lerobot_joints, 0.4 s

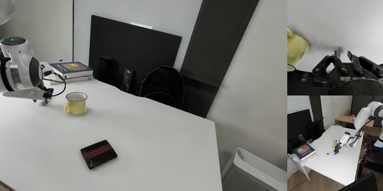R joints 36 45 -5 -117 -18 188 21, 556 366 25, 36 21 -91, -51 86 0, 50. Camera 89 -287 478, 87 26 -43, 37 -91 20
{"j1.pos": 35.9, "j2.pos": 44.8, "j3.pos": -5.3, "j4.pos": -117.5, "j5.pos": -18.2, "j6.pos": 188.1, "j7.pos": 21.0, "grip.pos": 56}

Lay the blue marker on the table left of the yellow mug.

{"j1.pos": 33.0, "j2.pos": 33.7, "j3.pos": -2.4, "j4.pos": -123.5, "j5.pos": -19.2, "j6.pos": 182.7, "j7.pos": 20.2, "grip.pos": 100}
